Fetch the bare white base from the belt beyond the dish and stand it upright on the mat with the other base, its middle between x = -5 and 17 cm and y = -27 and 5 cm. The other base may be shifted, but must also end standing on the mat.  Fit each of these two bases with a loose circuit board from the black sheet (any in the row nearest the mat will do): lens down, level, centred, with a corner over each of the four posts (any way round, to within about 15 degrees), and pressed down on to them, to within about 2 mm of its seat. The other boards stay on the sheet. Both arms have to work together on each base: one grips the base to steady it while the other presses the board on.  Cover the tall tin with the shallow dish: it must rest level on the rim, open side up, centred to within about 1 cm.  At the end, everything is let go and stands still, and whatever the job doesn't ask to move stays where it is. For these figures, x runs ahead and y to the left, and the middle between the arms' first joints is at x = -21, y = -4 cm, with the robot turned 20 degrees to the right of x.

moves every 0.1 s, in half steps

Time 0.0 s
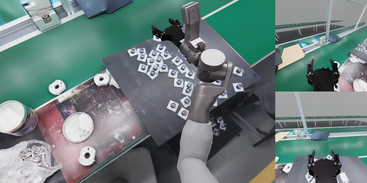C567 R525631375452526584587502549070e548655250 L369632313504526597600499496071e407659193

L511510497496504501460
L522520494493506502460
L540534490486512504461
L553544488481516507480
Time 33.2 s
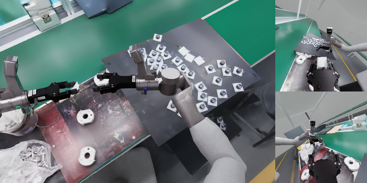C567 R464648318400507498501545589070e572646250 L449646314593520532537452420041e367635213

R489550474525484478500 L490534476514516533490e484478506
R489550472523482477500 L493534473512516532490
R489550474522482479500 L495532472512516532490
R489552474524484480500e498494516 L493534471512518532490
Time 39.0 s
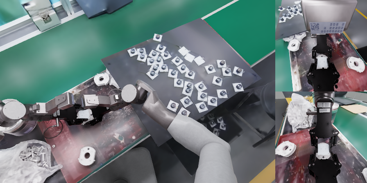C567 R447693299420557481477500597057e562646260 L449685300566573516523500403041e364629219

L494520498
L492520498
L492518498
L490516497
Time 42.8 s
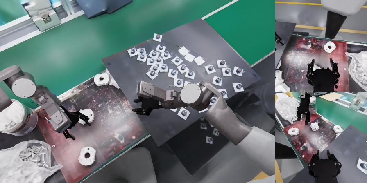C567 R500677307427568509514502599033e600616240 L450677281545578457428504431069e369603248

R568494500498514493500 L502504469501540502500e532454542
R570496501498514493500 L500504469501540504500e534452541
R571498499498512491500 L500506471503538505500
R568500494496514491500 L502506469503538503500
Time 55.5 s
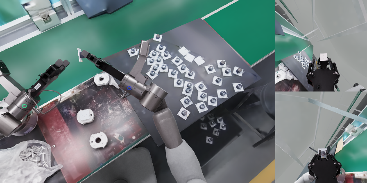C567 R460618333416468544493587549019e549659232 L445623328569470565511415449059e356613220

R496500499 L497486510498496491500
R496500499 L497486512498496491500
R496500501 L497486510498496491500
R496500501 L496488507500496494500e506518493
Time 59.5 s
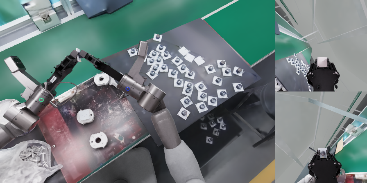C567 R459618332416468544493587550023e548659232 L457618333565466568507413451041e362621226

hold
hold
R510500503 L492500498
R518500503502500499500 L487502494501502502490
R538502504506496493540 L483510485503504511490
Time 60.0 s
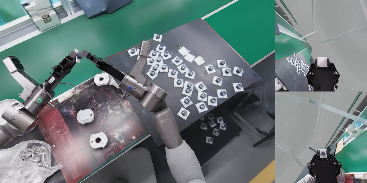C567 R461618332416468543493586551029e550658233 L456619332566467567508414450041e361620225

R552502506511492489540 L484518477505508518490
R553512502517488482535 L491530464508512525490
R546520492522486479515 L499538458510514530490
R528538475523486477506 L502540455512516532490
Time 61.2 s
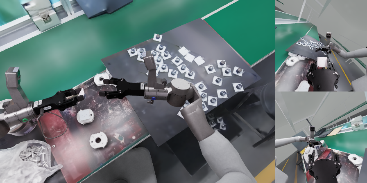C567 R472643311400499504503552585070e578645238 L457641305592511537536445424041e353608215

R502554449523484477500 L502538455510516532490
R504554449523484477500 L502538455510516532490
R502554447522482479500 L502538457512516532490
R502554447522482479500 L504538455512516532490
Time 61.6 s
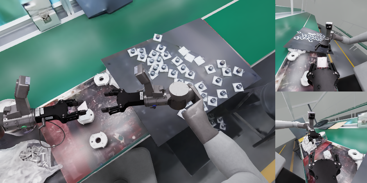C567 R472654301401515493499536593070e582641238 L457649296591530527538461416041e352605213

R502554449521484477500 L504538455512514532490
R504554447521484477500 L504536455511514534490
R502552447522482479500 L503536453511516534490
R502554447522482479500 L505536454512518532490
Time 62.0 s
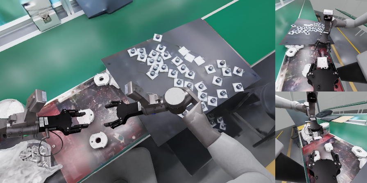C567 R473665291406533486493520598070e586638238 L458658287584550521535478409041e351603212

R502554449523484477500 L505538454510516532490
R503548453520486479500 L504534457510514530490
R502538457515486483500 L504526464510514524490e502508501
R503532466512488487500 L504522472507510519490e502510501
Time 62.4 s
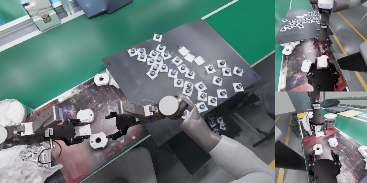C567 R473675283414547483485508598070e589635239 L458664279574565517529491405041e351602212

R502518480508494494500 L505512483504506509490
R500514485505496495500 L504510487502504509490
R502518484507494491500 L500514485503504511490
R501516482506494493500 L504512485504506509490
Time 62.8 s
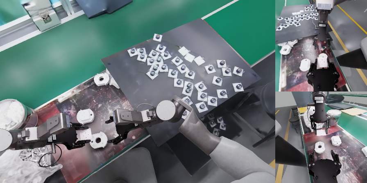C567 R474678279417552482481504598070e589634239 L459667276570569516526495404041e352603213

R501512488505496495500e500502494 L503510488502504507490
R501512488505496495500 L501508490502504507490
R499510489505498495500 L501508490504504509490
R499510489504498495500 L501508490502504507490
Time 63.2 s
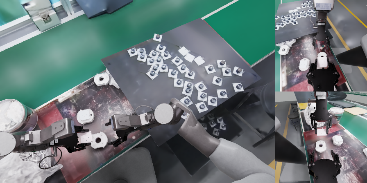C567 R474681277419556483479500598070e589634238 L459668274567573515524498403041e352603214

R502512486504496495500 L503508490502504507490
R502508492 L499506496
hold
hold
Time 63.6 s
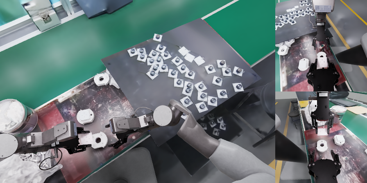C567 R474682276420558482478499597070e589634238 L459669273565574515523500403041e352603215

hold
R492508498 L502508501
R483516495 L506514502
R471524492 L512524503
R469528493 L515528504
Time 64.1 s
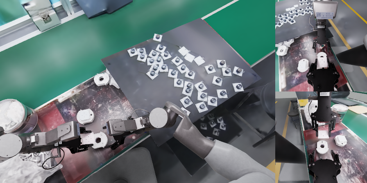C567 R470686275420558482477499597070e587637238 L461672273565575515523500403041e353605216

R473526492 L516528502
R482516497 L510518501
R486512498 L506514500
R486514498 L508514502
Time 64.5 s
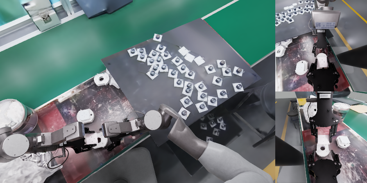C567 R466689274420558482477499597070e584640238 L463676274565575515523500403041e354607219

R487514496 L508516502
R488512499 L508514502
R490510499 L506512502
R490510499 L508512502
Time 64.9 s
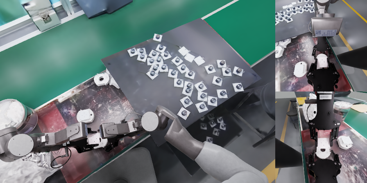C567 R464692274420558482478499597070e582642238 L464678274565575515523500403041e355609220

R488510499 L508512502
R492508500 L504510501
R496504499498500501460 L502506501
R500500500498500499460
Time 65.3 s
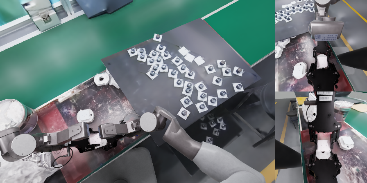C567 R463693273420557482478500597057e581643238 L465680274565575515522500403041e355610221

R500500500500500500460
R499500502500500500460
R500500500500500500460
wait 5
L500504500
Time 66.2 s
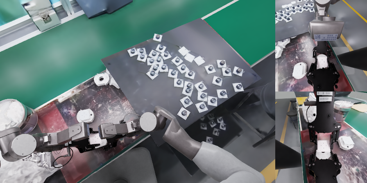C567 R463693273420557482477500597057e581643238 L465680274565574515523500403041e356610221

L500508500
L500514500
L500516500
L500518500
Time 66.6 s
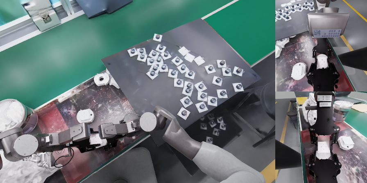C567 R463693273420557482477500597057e581643238 L465683274565574515523500403041e356611221

L500518500
L500516500
L498518499
L496516499
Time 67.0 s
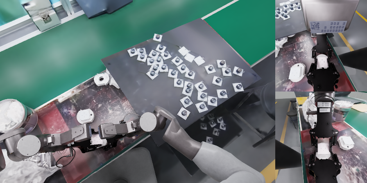C567 R463693273420558482478500597057e581643238 L465685274566574515522500402041e356612222

L494518500
L492518500
L490520499
L490518499
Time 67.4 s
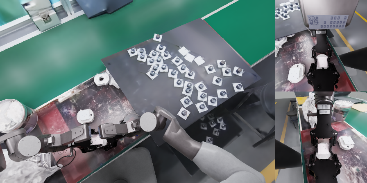C567 R463693273420558482478500597057e581643238 L466686274566573515522500402041e356612221

L500500500500500500490
hold
hold
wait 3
R498500499500500500514 L498500499500500500514
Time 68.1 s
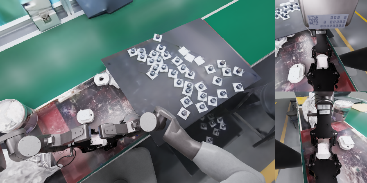C567 R463693273420558482478500597058e581643238 L466686274567573515522500402041e356612221

R498500499500500500514 L498500499500500500509
R498498499500500500512 L498500499500500500508
R501500502
R501502502
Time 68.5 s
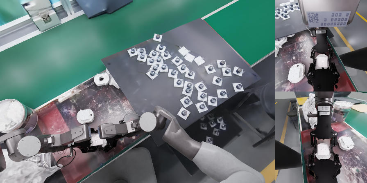C567 R463693273420557482477500597070e581643238 L465686274567573515522500402049e356612221

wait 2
R512492503 L500486500
R522484504 L498474499
R537462515 L488444499
R547446519 L478424498
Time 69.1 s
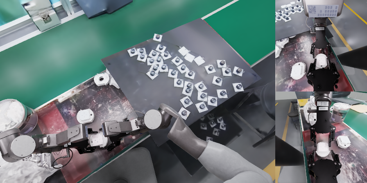C567 R468687275420557481477500597070e584639239 L464679273567573514522499402049e355609219

R547432534 L471410500502500501521
R541424540 L465406499502500501521
R522452531 L479440502504500501513
R506482514 L492478506
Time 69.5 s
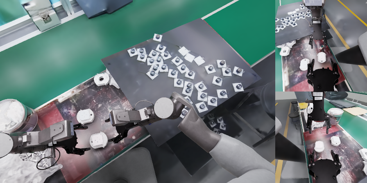C567 R474676280420558482478500597070e589634241 L459666273566573515521500402069e352602213

hold
hold
hold
hold
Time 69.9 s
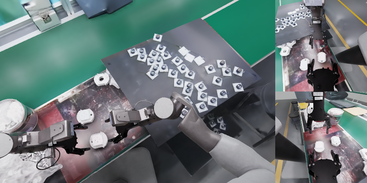C567 R474676280420558482477500597070e589634241 L459665273566573515521500402069e352602213

hold
hold
hold
hold
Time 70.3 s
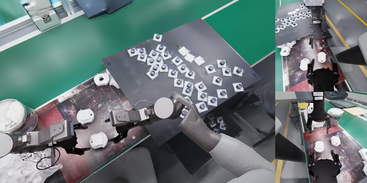C567 R474676280420558482477500597070e589634241 L459665273566573515521500402069e352602213

hold
hold
hold
hold
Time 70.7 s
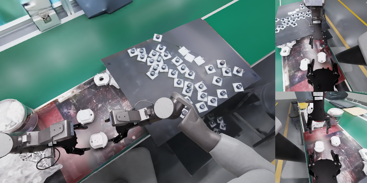C567 R474676280420558482478500597070e589634241 L459665273566573515521500402069e352602213

done
